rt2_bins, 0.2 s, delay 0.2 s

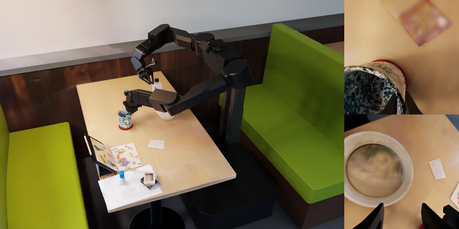R 331 -266 229, -30 71 -64, 65 64 41, 39. L 493 -196 80, 16 -32 -93, -98 -19 -10, 8. Camera 834 1478 1225, -29 -77 -56, -94 35 0

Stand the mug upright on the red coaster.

0 128 128 128 128 128 128 154 130 128 124 129 129 139 255
